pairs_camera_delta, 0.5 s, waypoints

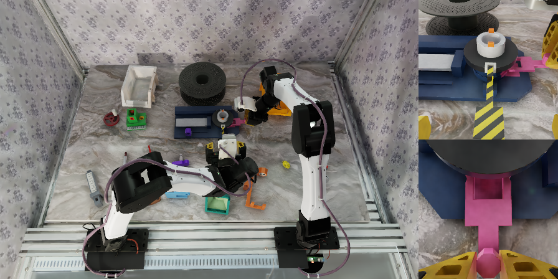R 150 -78 1085, -46 45 77, -2 -87 49, 13. L 54 20 967, -3 -66 75, 100 -5 -1, 80. Camera 947, -1 -49 -87

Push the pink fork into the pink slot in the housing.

R: position x=+1 y=-1 z=+4 rotation rx=-0.8 ry=-0.6 rz=-0.4 grip=-13 | L: position x=-1 y=+0 z=+0 rotation rx=-0.2 ry=+0.1 rz=-0.1 grip=-1
